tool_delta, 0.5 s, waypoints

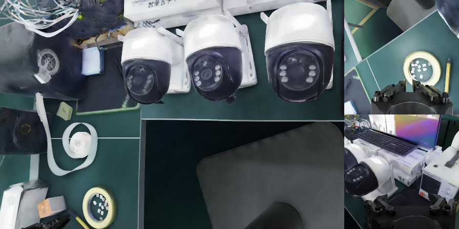R 125 504 129, -52 60 61, 76 1 65, 89. L -629 575 -210, 19 90 38, -44 43 -79, 15. Camera 693, -48 87 7, 87 49 0

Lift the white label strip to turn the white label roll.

L509508513458518551499
